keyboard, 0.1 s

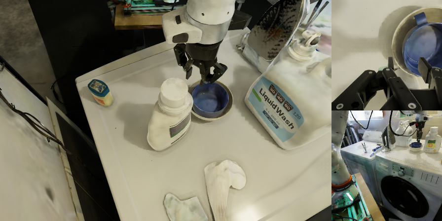R 76 478 346, -1 100 1, 80 1 -60, 39. Camera 595, -1 89 46, 100 1 0

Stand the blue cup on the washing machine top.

> f8 x1
